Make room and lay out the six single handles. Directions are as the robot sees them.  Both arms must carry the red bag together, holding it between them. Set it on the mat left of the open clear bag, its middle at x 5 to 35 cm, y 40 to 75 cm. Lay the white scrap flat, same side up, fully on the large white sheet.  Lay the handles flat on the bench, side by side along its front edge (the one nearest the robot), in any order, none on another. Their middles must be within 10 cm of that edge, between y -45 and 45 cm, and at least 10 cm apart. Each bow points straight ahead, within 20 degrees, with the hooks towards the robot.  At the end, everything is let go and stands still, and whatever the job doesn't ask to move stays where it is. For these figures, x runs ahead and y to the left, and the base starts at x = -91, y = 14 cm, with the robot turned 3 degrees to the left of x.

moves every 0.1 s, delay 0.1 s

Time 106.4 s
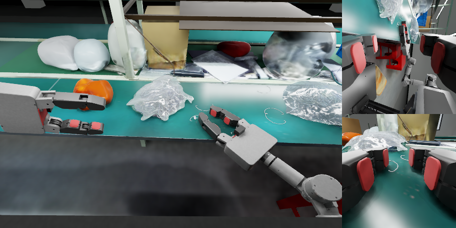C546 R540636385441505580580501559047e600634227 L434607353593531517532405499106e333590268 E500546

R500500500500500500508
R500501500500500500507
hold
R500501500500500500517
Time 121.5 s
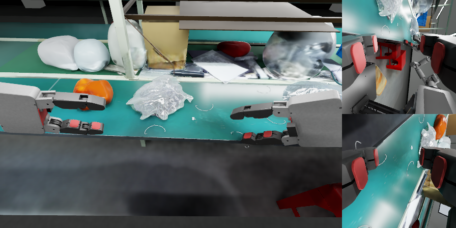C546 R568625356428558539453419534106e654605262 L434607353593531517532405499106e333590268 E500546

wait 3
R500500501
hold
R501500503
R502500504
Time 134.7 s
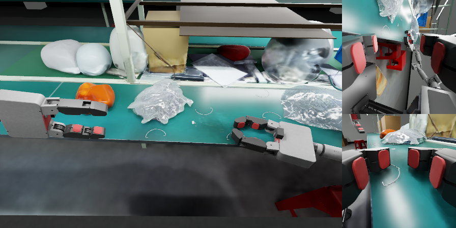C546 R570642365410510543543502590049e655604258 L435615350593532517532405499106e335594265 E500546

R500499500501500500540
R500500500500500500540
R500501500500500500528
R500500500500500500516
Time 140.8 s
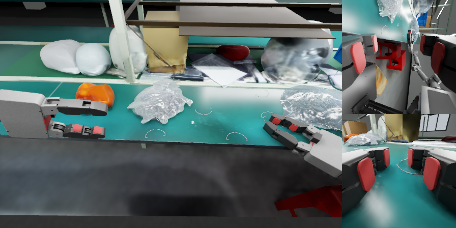C546 R616644375432504573573502568054e658605247 L435615350593532517532405499106e335594265 E500546

hold
R500500500500500500521
hold
R500500500500500500512
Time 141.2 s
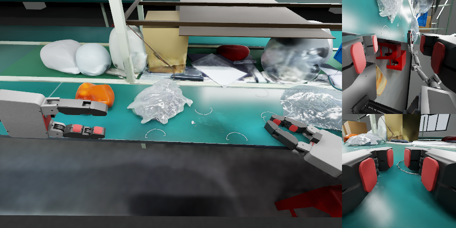C546 R616644375431504573573502568053e658605247 L435615350593532517532405499106e335594265 E500546

hold
hold
R500499500500500500520
hold
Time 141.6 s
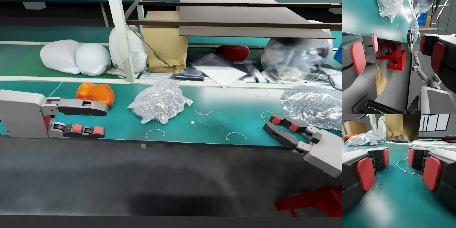C546 R616644374431504573573502569037e658605247 L435615350593532517532405499106e335594265 E500546

R500500500500500500511
hold
hold
R500499500500500500520
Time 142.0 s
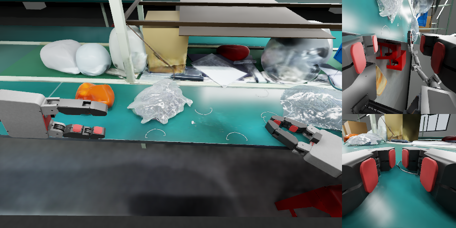C546 R616644374431504573573502569055e658605247 L435615350593532517532405499106e335594265 E500546

hold
R500500500500500500512
hold
hold
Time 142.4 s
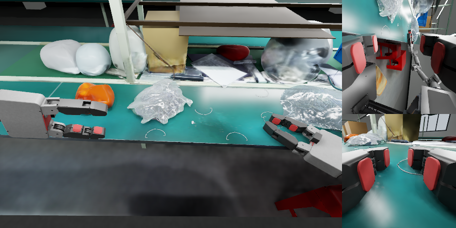C546 R616644374431504573573502569029e658605247 L435615350593532517532405499106e335594265 E500546

R500500500500500500515
hold
R500499500500500500507
R500499500500500500509
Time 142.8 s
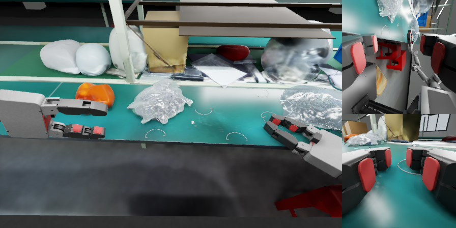C546 R616644374431504573573502569055e658605247 L435615350593532517532405499106e335594265 E500546

hold
R500500500500500500517
hold
R500500500500500500506
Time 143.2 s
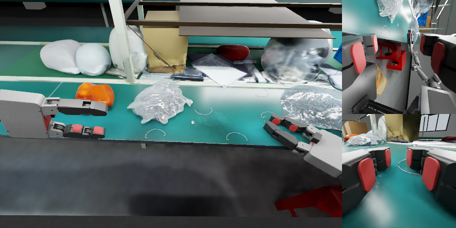C546 R616644374431504573573502569041e658605247 L435615350593532517532405499106e335594265 E500546

R500500500500500500511
hold
R500499500500500500516
hold
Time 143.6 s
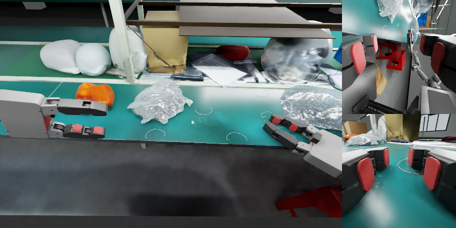C546 R616644374431504573573502569045e658605247 L435615350593532517532405499106e335594265 E500546

R500500500500500500509
R500500500500500500508
hold
R500500500500500500516
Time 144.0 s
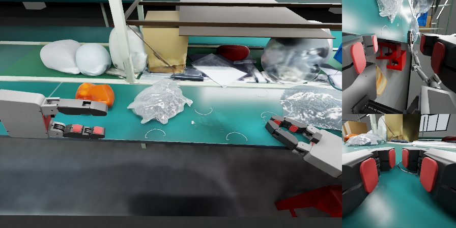C546 R616644374431504573573502569056e658605247 L435615350593532517532405499106e335594265 E500546

hold
R500499500500500500510
hold
hold
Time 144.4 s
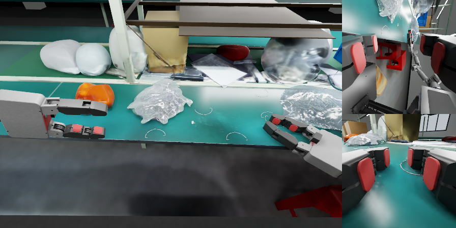C546 R616644374431504573573502569029e658605247 L435615350593532517532405499106e335594265 E500546

R500500500500500500519
hold
R500500500500500500506
R500500500500500500509
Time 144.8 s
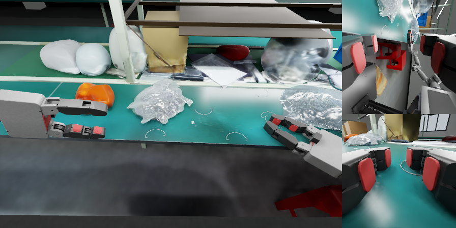C546 R616644374431504573573502569055e658605247 L435615350593532517532405499106e335594265 E500546

hold
R500500500500500500517
hold
hold
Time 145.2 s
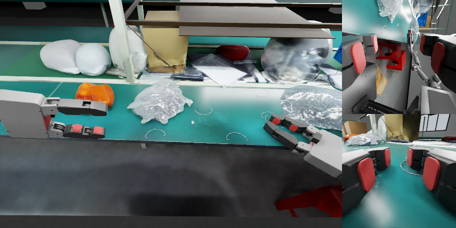C546 R616644375431504573573502569039e658605247 L435615350593532517532405499106e335594265 E500546

R500500500500500500514
hold
R500499500500500500515
hold
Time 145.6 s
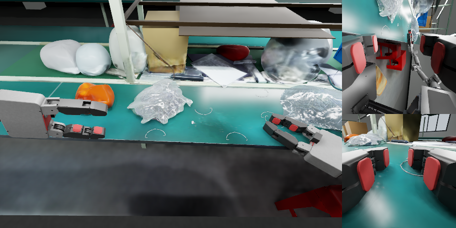C546 R616644374431504573573501569050e658605248 L435615350593532517532405499106e335594265 E500546

hold
R500500500500500500519
hold
R500499500500500500518
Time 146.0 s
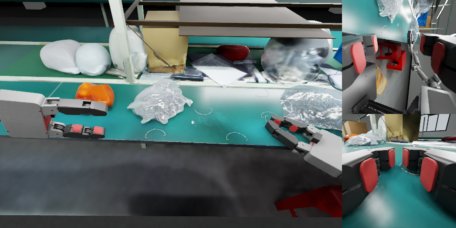C546 R616644374431504573573501569055e658605248 L435615350593532517532405499106e335594265 E500546

hold
R500500500500500500505
R500500500500500500513
hold
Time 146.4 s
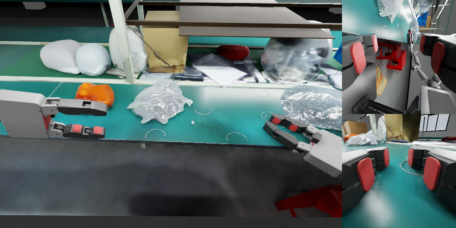C546 R616644375432504573573501568025e658605248 L435615350593532517532405499106e335594265 E500546

R500500500500500500518
hold
R500499500500500500509
R500499500500500500507
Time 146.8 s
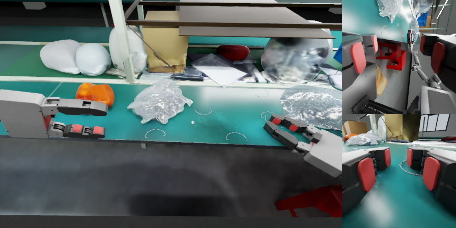C546 R616644375432504573573501568054e658605248 L435615350593532517532405499106e335594265 E500546

hold
R500500500500500500516
hold
R500499500500500500512
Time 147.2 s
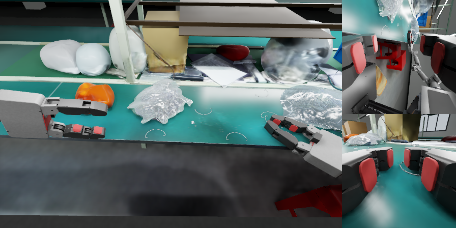C546 R616644375432504573573501568055e658605248 L435615350593532517532405499106e335594265 E500546

hold
hold
R500501500500500500519
R500502500
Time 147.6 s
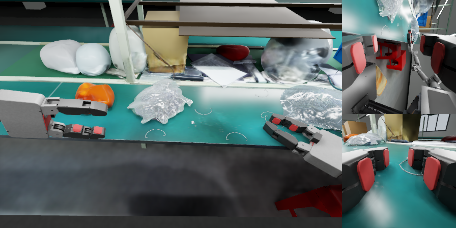C546 R616644375432504573573501568033e658605248 L435615350593532517532405499106e335594265 E500546

R500502500500500500515
R500503500
R500503500
R499503500500500500518
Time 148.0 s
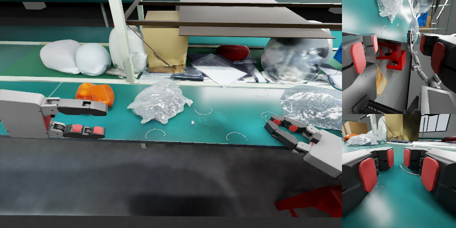C546 R617644375432503573573501568054e658606249 L435615350593532517532405499106e335594265 E500546

R499503500
R500503499500500500513
R499502499
R499502499499500500508
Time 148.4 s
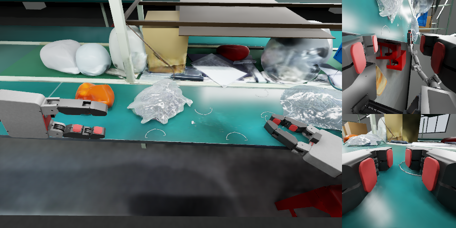C546 R617644375432502573573501568050e658606249 L435615350593532517532405499106e335594265 E500546

R499502499499500500506
R500502499
R500502499500499500517
R499502499500499500495
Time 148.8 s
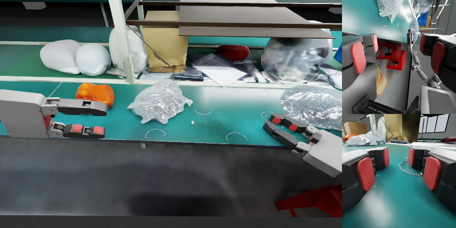C546 R616644375431502573573501569039e658606249 L435615350593532517532405499106e335594265 E500546

R499501500500500499510e500501498
R500502500
R500503499
R499502499499500500519
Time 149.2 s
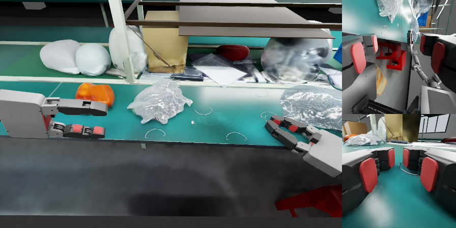C546 R616644375432503573573500568056e658606249 L435615350593532517532405499106e335594265 E500546

hold
R499502499500500500510
R500500500500500500500
R500500500
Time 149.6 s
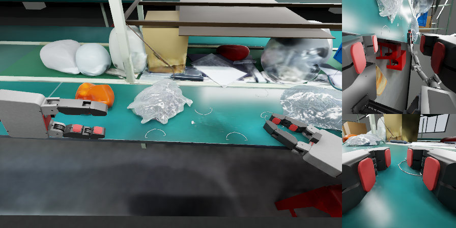C546 R617644375432502573573501568036e658606249 L435615350593532517532405499106e335594265 E500546

R499503499499500500517
R499501499
R501500499500500500514
hold
